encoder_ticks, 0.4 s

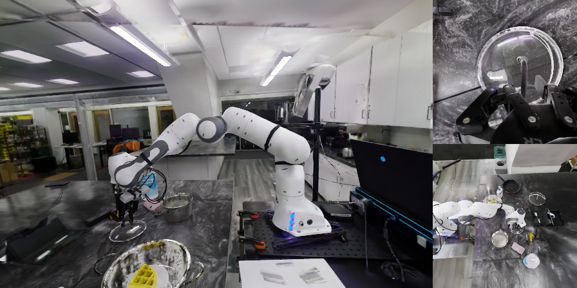R joints -6 62 7 -65 -9 127 23, 762 -28 53, 0 -1 -100, 38 92 -1, 39. Camera 225 740 540, 10 -98 -15, -99 -9 -5
1975,2755,2123,1306,1948,3497,2313,39

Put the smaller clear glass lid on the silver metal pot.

1973,2759,2126,1315,1952,3486,2312,0
